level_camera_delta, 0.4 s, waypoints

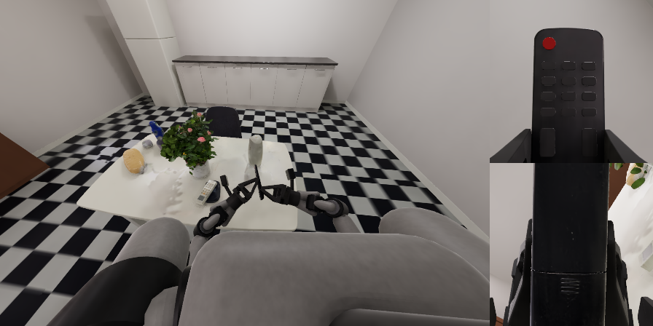R 70 454 303, -96 -11 25, 4 85 52, 72. L 42 439 332, 73 -37 58, -5 -86 -50, 37. Base. Camera 637, 0 71 70, 100 0 0

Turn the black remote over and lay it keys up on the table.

R545505491500501500499 L496510506499501511463 B500500500
